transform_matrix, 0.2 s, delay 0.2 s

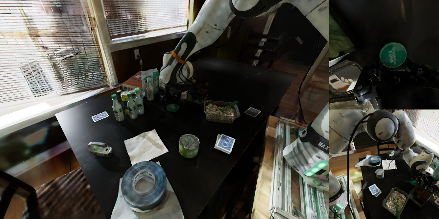R 642 -129 -1, 0 0 -100, 34 94 0, 88. Camera 228 499 523, 48 -65 -59, -81 -58 -3
matrix: -0.940 0.341 -0.004 0.642 0.341 0.940 0.000 -0.129 0.003 -0.001 -1.000 -0.001; gripper: 0.088

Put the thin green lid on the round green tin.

matrix: -0.940 0.342 -0.003 0.644 0.342 0.940 0.000 -0.130 0.003 -0.001 -1.000 0.000; gripper: 0.047
